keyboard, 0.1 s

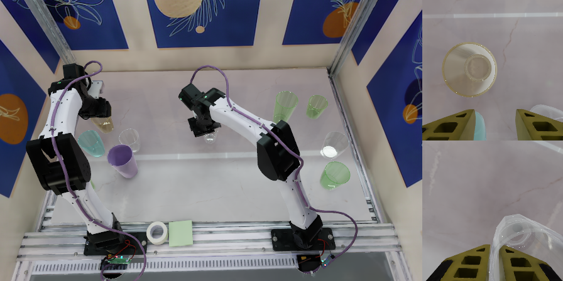R -43 852 550, -10 96 24, 93 0 36, 6. L -411 797 597, -2 92 38, 100 1 2, 31. Camera 948, -1 86 51, 100 2 0

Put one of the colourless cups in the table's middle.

R> a1 f1 x6 L> f2 w2 x1
